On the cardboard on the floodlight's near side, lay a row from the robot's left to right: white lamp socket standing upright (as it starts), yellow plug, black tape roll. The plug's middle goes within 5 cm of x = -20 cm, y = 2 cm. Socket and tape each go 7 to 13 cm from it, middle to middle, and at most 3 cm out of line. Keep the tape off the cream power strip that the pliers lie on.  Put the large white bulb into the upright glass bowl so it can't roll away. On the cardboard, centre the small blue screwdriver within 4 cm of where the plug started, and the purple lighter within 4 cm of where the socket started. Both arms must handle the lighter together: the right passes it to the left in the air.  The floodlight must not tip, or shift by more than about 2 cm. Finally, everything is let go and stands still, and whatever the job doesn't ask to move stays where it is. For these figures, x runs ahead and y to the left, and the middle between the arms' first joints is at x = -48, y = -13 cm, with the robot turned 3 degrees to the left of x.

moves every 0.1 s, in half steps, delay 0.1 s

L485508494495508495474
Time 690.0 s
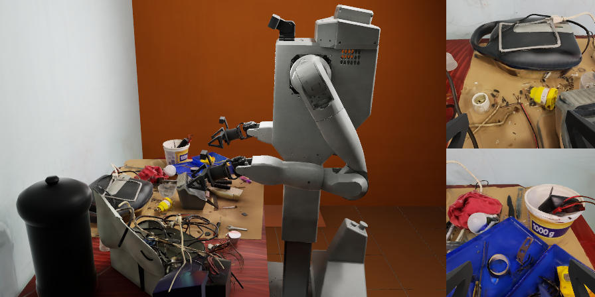C521 R478689771407533516515497599089e635682740 L461689646407535514514498599089e619682628

R497498496 L468514486490516489473
R497496496 L454514476484522484486
L450504477480526485500
L451504481477528483500
L452508476477528483500
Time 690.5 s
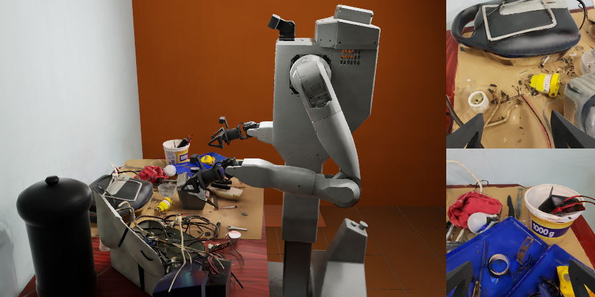C521 R478689771407533516515497599089e635682740 L455695644417549526532504595061e607684613

L452512474477528481500
L450512477475528481500e393474385
L450512475475528481500e387464386
L448514473473530479500e379454385
L445518469471530478500e372442388
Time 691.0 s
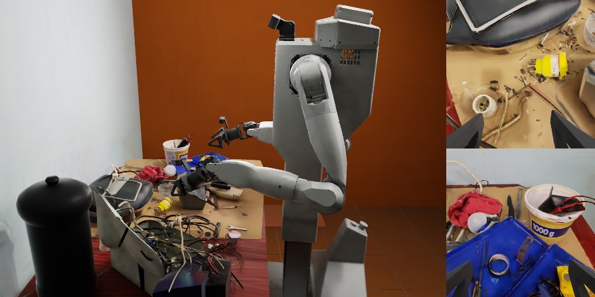C521 R478689771407533516515497599089e635682740 L447700640433566534554511584061e586680590

L443518465468530476500e364432394
L442518462466530476500e359424402
L440518458464530475500e357418413
L439520456462528475500e357414427
L439522456462526475500e357412441
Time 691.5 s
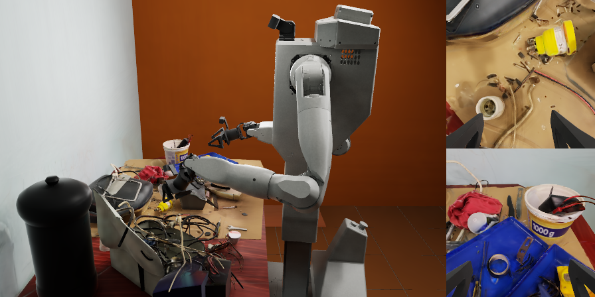C521 R478689771407533516515497599089e635682740 L441707638455583533573513567061e563669573

L444526457462526473500e358412453
L446526457462526473500e366418468
L450520456464522477500e386434481
L454518458464520475500e398458506
L458512461464518477500e415484530
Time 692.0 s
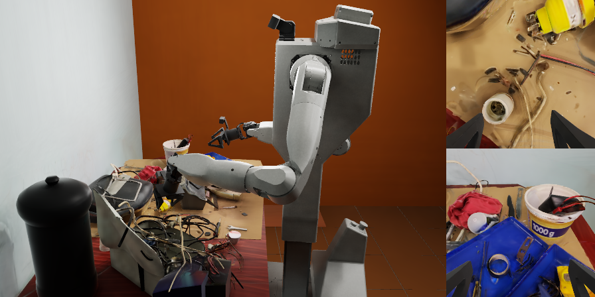C521 R478689771407533516515497599089e635682740 L436714635474594523585510552061e544659568

L460506473471514482500e427486526
L471500498479514483500e426472518
L484500502479516479500
L475490491483510490500
L471484492483510490500
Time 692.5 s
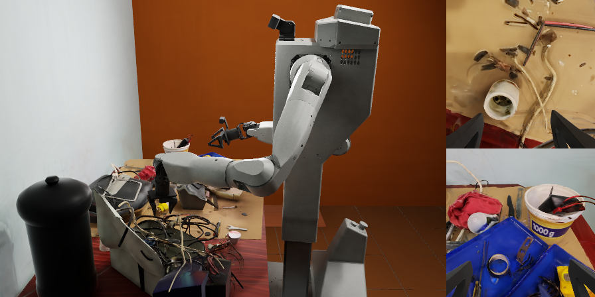C521 R478689771407533516515497599089e635682740 L434720631496600505592502538061e529655572

L479490493480512485500
L479490497487508492500e463488521
L475486497494502501500e486502516
L488494504
L503504504
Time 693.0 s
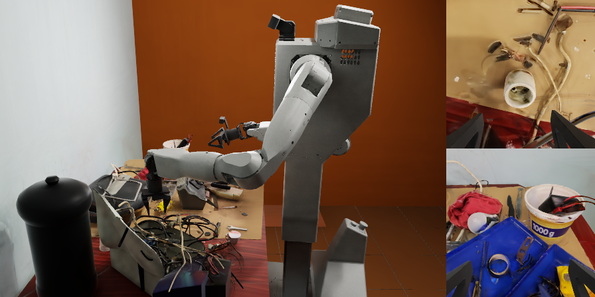C521 R478689771407533516515497599089e635682740 L430718628503600494594499533061e520651575

hold
L496498503
L496498501
L498498502
L498498500
hold
L495510505
L489522510
L491530507
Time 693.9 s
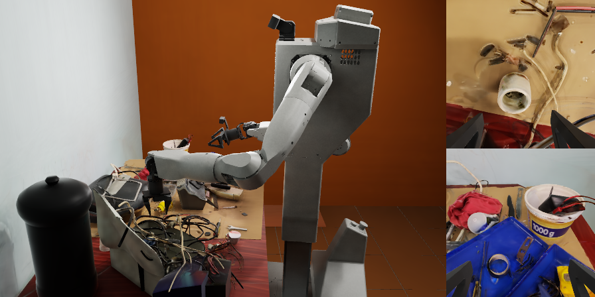C521 R478689771407533516515497599089e635682740 L431720629504600494594498533061e520652576

L497534505
L502532500
L505534495
L503528495e516524516
L502522498e516526516
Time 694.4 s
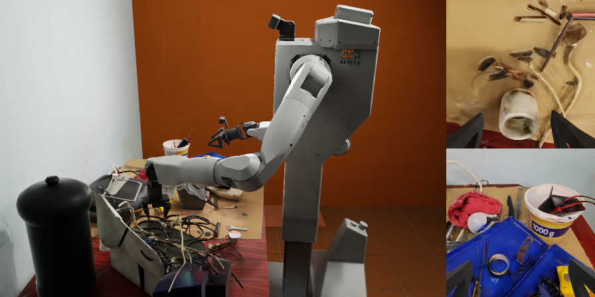C521 R478689771407533516515497599089e635682740 L429727629503600493595499532061e520655580

L506518503500500500467
L511512505500502500467
L506506499500502500481
L502502498500500500492
L502502500500500500492
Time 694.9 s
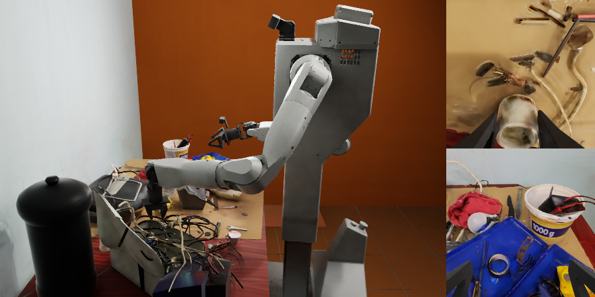C521 R478689771407533516515497599089e635682740 L430729630503600494595499532037e522658582

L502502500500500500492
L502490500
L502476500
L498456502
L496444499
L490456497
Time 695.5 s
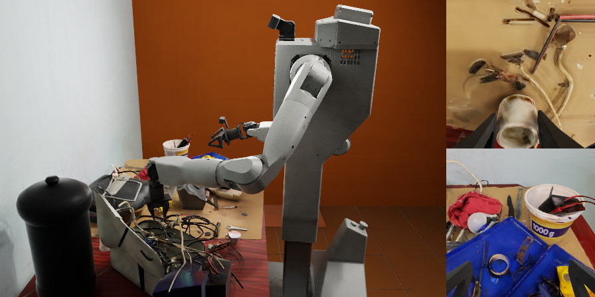C521 R478689771407533516515497599089e635682740 L432726631505600494595497531035e522657580

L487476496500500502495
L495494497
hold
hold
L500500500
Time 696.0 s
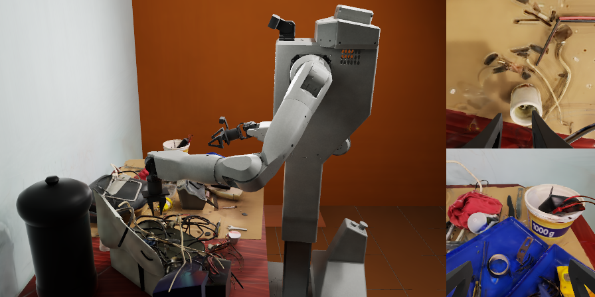C521 R478689771407533516515497599089e635682740 L430721630503600494595499532027e520654579

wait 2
L506500497487500496536
L511500494475500491536
L506494497481500497521
L496484499492498501500
L499506494
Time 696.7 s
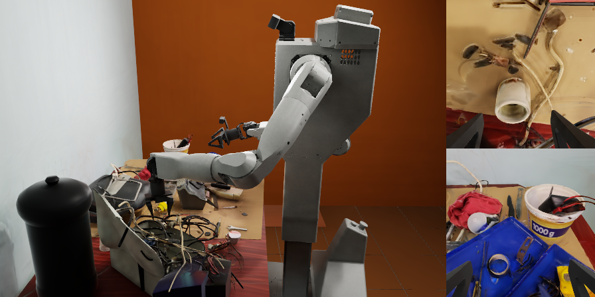C521 R478689771407533516515497599089e635682740 L433722629509598482595498532061e518653580

L508536497
L516550496
L514546498
L506532499
L502524498
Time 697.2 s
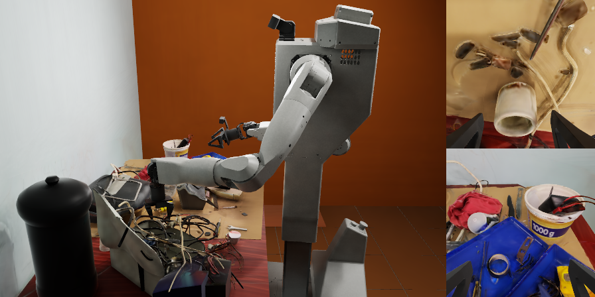C521 R478689771407533516515497599089e635682740 L434728627509598480595498533061e520656582

L500514500500500502465
L500506502500500500465
L503502504500500500479
L498500502500500500490
L500500502500502500490
